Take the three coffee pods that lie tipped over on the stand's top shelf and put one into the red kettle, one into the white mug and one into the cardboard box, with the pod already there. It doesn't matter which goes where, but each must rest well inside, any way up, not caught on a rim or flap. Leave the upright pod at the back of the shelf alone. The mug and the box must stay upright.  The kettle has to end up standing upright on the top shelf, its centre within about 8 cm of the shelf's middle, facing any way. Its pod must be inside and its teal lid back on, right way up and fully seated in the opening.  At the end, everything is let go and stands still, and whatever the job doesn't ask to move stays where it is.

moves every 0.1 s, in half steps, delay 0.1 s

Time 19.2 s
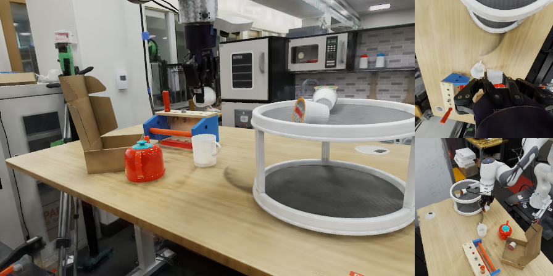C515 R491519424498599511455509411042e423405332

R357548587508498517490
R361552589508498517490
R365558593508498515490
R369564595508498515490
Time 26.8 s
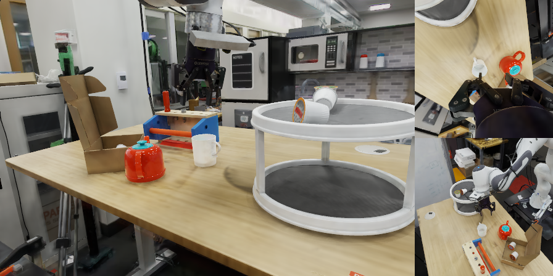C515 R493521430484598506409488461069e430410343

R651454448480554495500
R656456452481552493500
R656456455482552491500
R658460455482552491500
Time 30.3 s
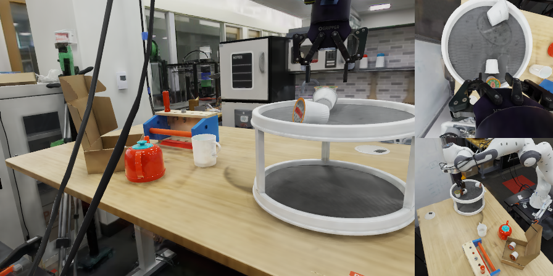C515 R563511398494599491410499544069e458432352

R502554501
R503534504
R504520506503496495500
R506510507504496495500
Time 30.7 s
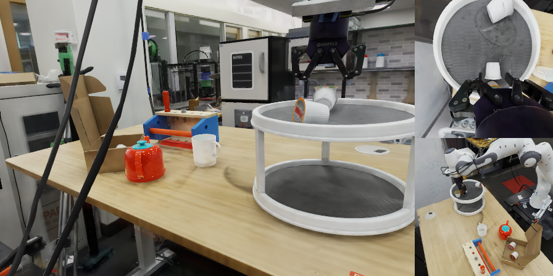C515 R562518397494599490410499544069e457432353

R506508507504496495500
R506506505504496495500
R506506505504496495500
R502506505504496497460
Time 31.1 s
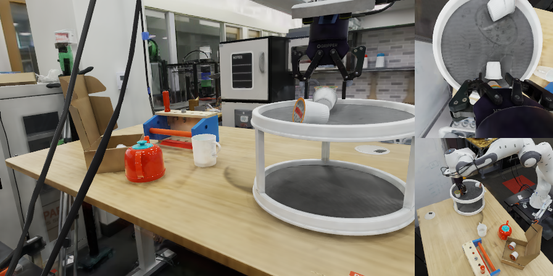C515 R562519398495599491410500544069e457432353

R498502504503498499460
R497498501502498501460
R496496498500498500460
R497494496500498500460
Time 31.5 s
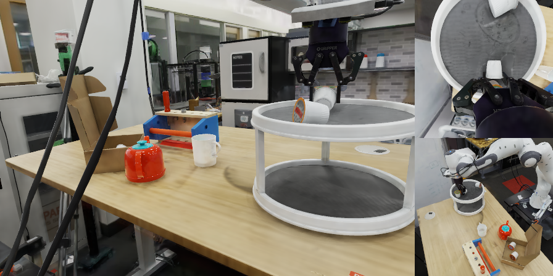C515 R563520398496600492410500543049e457432353

R499496497500500500460
R500498496500500500460
hold
hold
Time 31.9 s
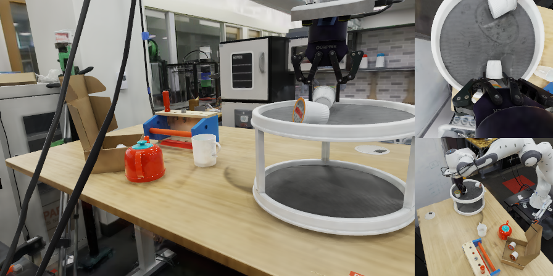C515 R562519398496600492410500543049e457431353

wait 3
R502482501
R501466498
R485450495504498500490
R468442489510498498490
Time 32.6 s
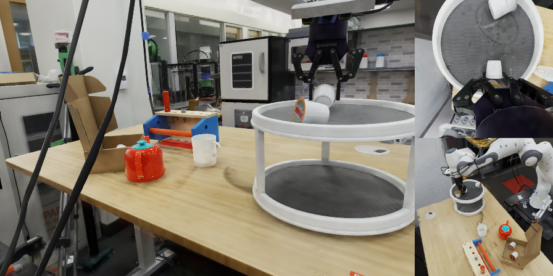C515 R563517398497600493410500543049e455429351

R434444491521496499490
R406448493529492498490
R381456519537490497490
R367462543540488499490
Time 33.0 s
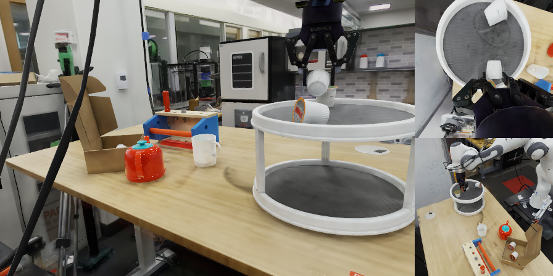C515 R557509398499600502408499540049e449421346

R356476576545484499490
R355486597546482497490
R356510604549482494490
R357528601553482492490
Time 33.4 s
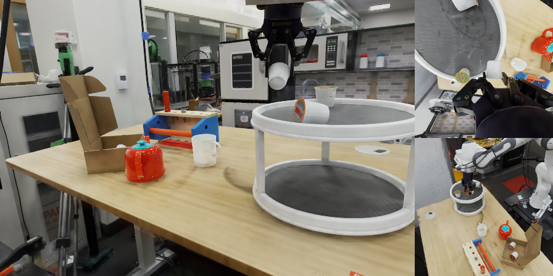C515 R538505411500597524405493530049e437411337

R364550591553482490490
R372564579553484487490
R391568568546488486490
R407566562542490487490
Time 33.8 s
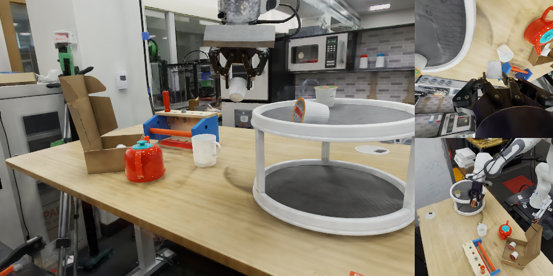C515 R514514430501585553402491516049e429407333

R423558559538490485490
R435552562538490485490
R445554565535490486490
R451560570535492486490
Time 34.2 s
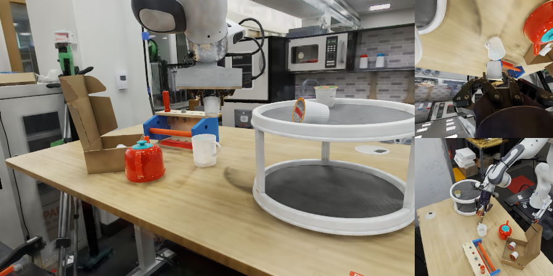C515 R499523438502572569400495508049e427407336

R471562561530494488490
R484562552524496491490
R503540541518498495490
R515518534512500497490
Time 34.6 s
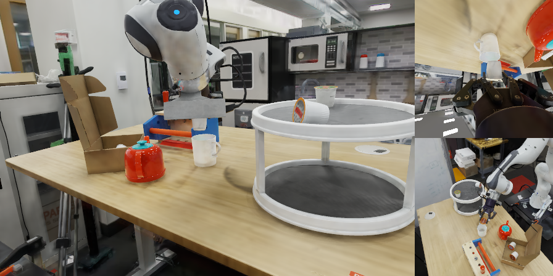C515 R492533442504565576400500505049e429410341

R522500533512500499490
R524488533511500501490
R524488533511502501490
R523490531511502501490
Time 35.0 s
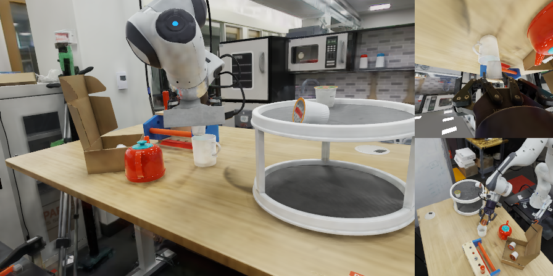C515 R492534443504564576400501504049e430410342

R522496524508502502490
R517502515
R510504507
R503504504
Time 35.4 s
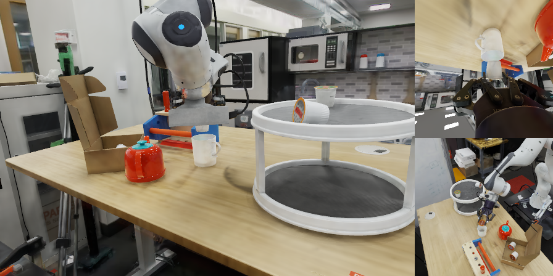C515 R495533446504561579400500505049e432411344

hold
R494498499
R495496497
R496496498
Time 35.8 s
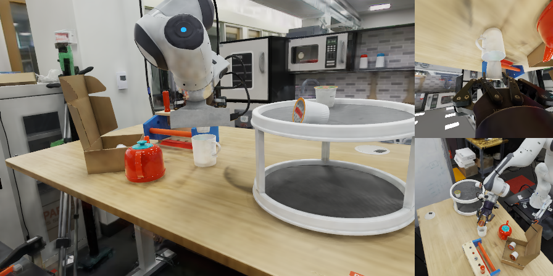C515 R495533446504561579400500505049e432412344

R497496496
R500496496
R500496496
R497496496
R497496496
R497496496
R496520498
R498542499
R498560499
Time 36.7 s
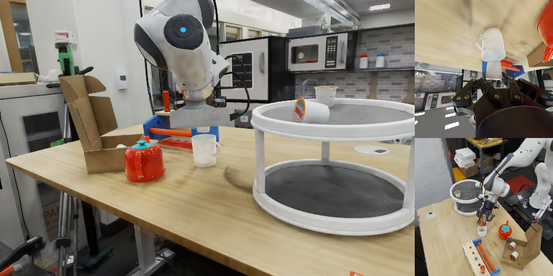C515 R495534446504561579400500505049e432412345

R497570501
R501558503
R504540506
R507522508
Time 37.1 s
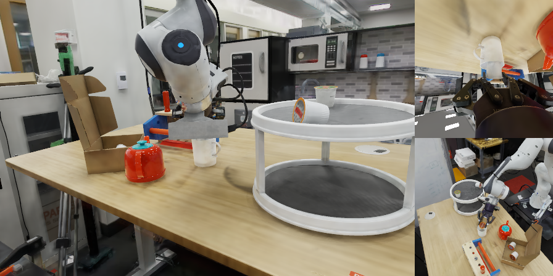C515 R494541445504562579400500505049e434414347

R508512511
R508510511501500498514
R507510508500500500514
R506512507500500500514
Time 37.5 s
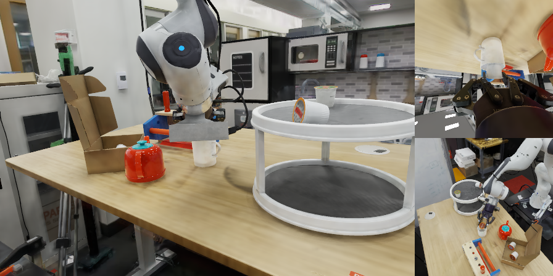C515 R494541446504561579400500505052e435415348

R505512504500500500509
R503508504
R502504501
hold
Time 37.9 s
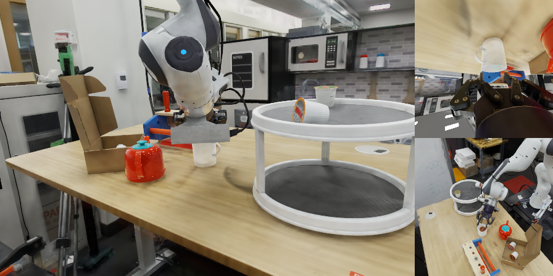C515 R495543446504561579400500505063e436416349

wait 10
R495480497
R493464497497498501500
R470460484481498502500
R444462469464498505500
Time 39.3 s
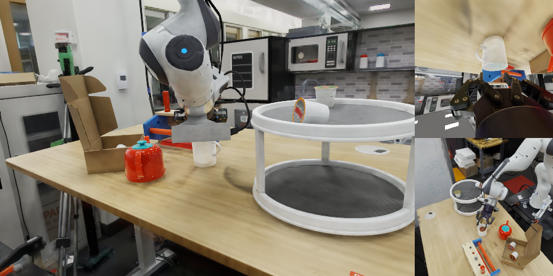C515 R495541447504561579400500505063e435415349

R426468460453500506485
R416470458451500506485
R423474457454502503487
R433478455457504502500
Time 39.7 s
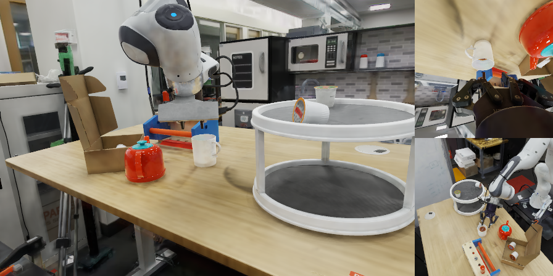C515 R485538443500577564400498502049e428411345

R442482455460504501500
R447482457462506500500
R448480460466506497500
R450480461466506497500
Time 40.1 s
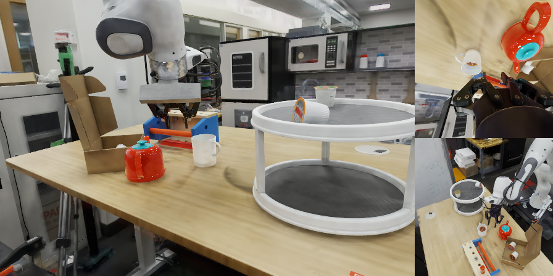C515 R476536439497589546400496501048e423408340

R442478459464506496500
R433476459460506496500
R418470453451506497500
R408462447444506498500
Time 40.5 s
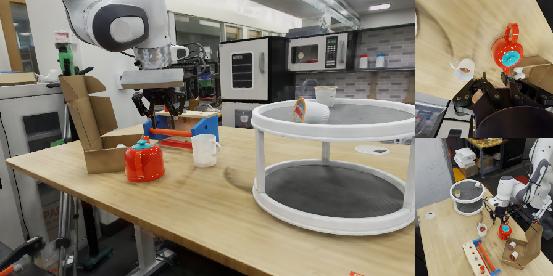C515 R465535432498597523400498501048e419405334

R421472456451506497500
R442482473462506495500
R472492489478506494500
R495498497487504494500
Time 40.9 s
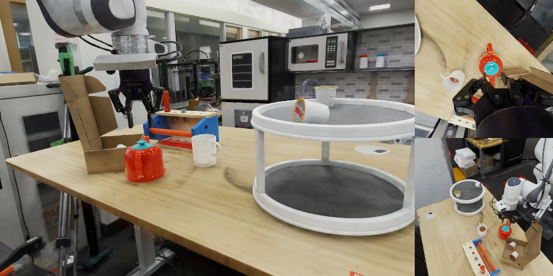C515 R453533426497600502400497502048e416404331

R507496503494504493500
R509496509496504494500
R508494511498504495500
R508494511498502495500
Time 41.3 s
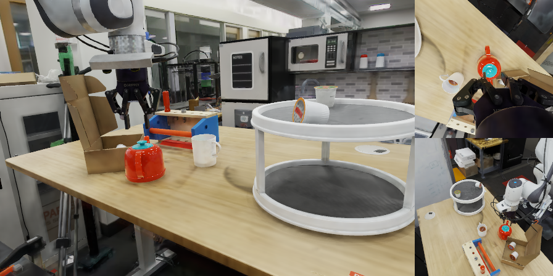C515 R453533425498600500400498503048e416404331

R506496510
R505498509
R504502506
R504504502
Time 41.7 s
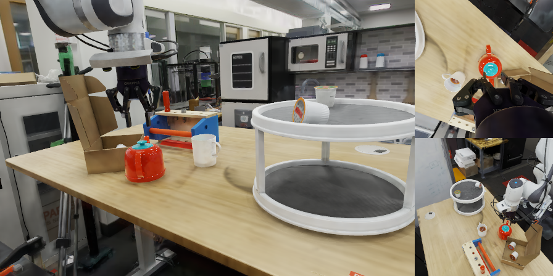C515 R453532426500600500400500504048e416404331

R503504499
hold
hold
hold
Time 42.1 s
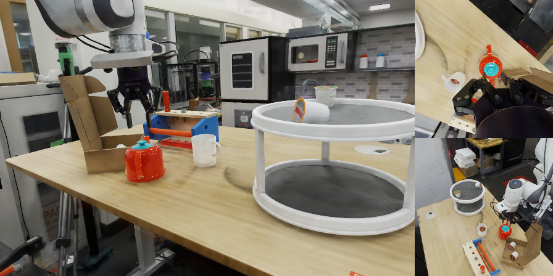C515 R454533426500600499400500504048e417404332

hold
R499516502
R499534502
R499552502
R500564504
R502562505
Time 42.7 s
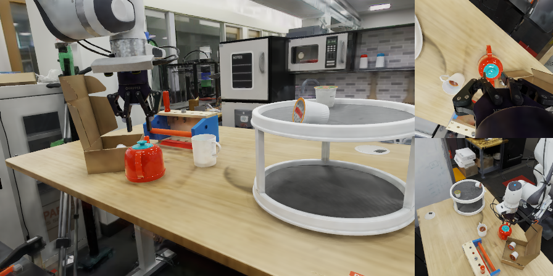C515 R453536426500600498400500504048e417405334

R501554503
R501534503
R501518503
R501506503
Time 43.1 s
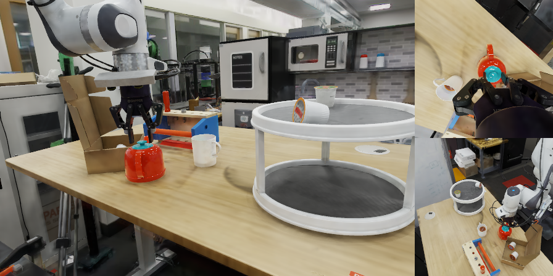C515 R453544426499600497400499504048e419407339

hold
hold
hold
R497502496503500499460
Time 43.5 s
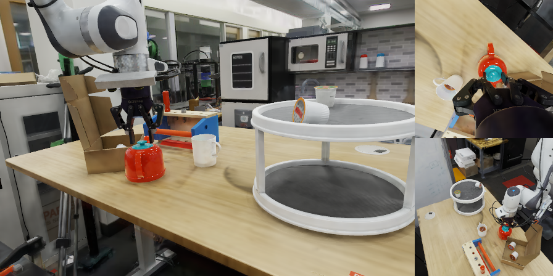C515 R454544427500600498400500504048e419407339

R497502496502500501460
R497498496500500500460
R498496499500500500464
R498496499500500500473
